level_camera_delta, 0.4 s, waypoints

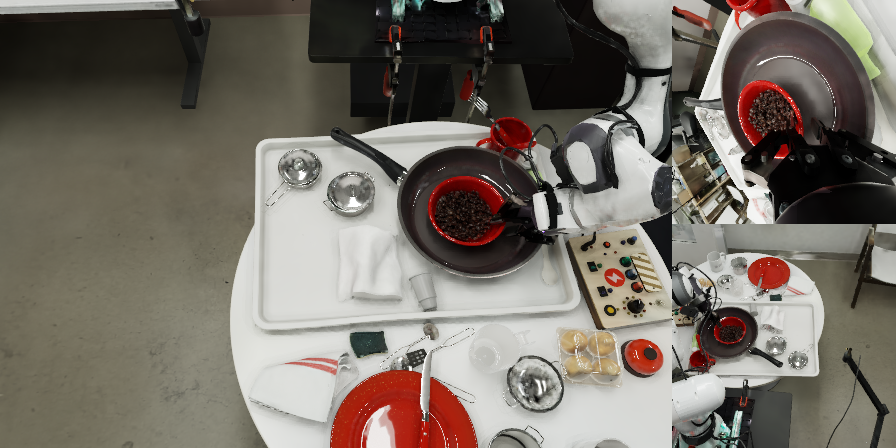R 332 926 468, -41 87 28, 73 50 -47, 34. Camera 980, -1 89 46, 100 1 0

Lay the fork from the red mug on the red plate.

R510354516499466483524
